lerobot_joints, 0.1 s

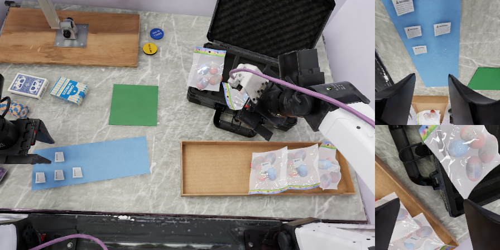R joints 12 79 62 -45 -6 -48, 310 -246 134, 43 20 -88, 82 -50 29, 87. L joints 7 75 55 -70 4 -84, 203 284 103, 0 -7 -100, 100 2 -1, 46. Camera 13 4 707, 41 -9 -91, 0 -100 9
{"right_j1.pos": 12.1, "right_j2.pos": 79.0, "right_j3.pos": 61.7, "right_j4.pos": -45.1, "right_j5.pos": -6.0, "right_j6.pos": -47.9, "right_grip.pos": 100, "left_j1.pos": 6.6, "left_j2.pos": 75.4, "left_j3.pos": 55.1, "left_j4.pos": -70.5, "left_j5.pos": 3.8, "left_j6.pos": -84.2, "left_grip.pos": 53}

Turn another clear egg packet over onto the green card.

{"right_j1.pos": 14.1, "right_j2.pos": 86.8, "right_j3.pos": 70.2, "right_j4.pos": -52.0, "right_j5.pos": -3.6, "right_j6.pos": -61.8, "right_grip.pos": 100, "left_j1.pos": 6.6, "left_j2.pos": 75.4, "left_j3.pos": 55.1, "left_j4.pos": -70.5, "left_j5.pos": 3.8, "left_j6.pos": -84.2, "left_grip.pos": 54}
